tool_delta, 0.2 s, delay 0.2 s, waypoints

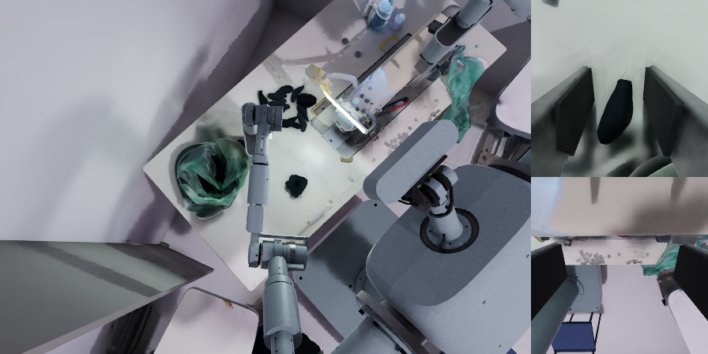R 438 1000 490, 1 100 1, 74 -1 67, 88. L -37 1297 331, 1 100 0, 12 0 -99, 40. Camera 1312, 0 99 17, 100 0 0

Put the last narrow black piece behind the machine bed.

R500500500500500500500 L501500503501499500487
